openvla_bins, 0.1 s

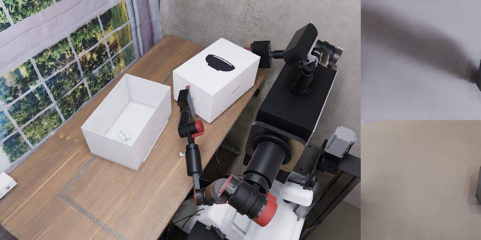R 339 -360 1647, -86 -9 51, 25 78 57, 63. L 45 -130 1458, 12 -61 78, -25 -78 -57, 62. Camera 1190, 0 -65 -76

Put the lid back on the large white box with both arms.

129 125 125 128 128 128 226 127 126 125 128 128 128 224
